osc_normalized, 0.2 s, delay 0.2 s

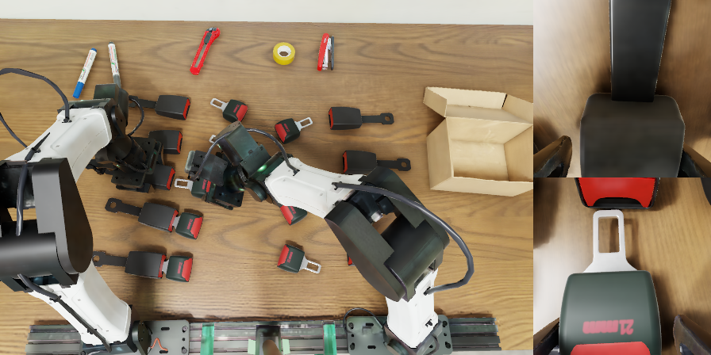R 312 124 15, 11 62 -78, 98 -18 0, 62. L 329 244 21, -6 -21 -98, 98 -20 -2, 62. Camera 60 28 788, 33 -4 -94, -2 -100 3

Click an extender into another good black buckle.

[0.008, -0.004, 0.000, -0.005, 0.009, -0.009, -0.31, 0.000, 0.000, 0.000, 0.000, 0.000, 0.000, -0.31]
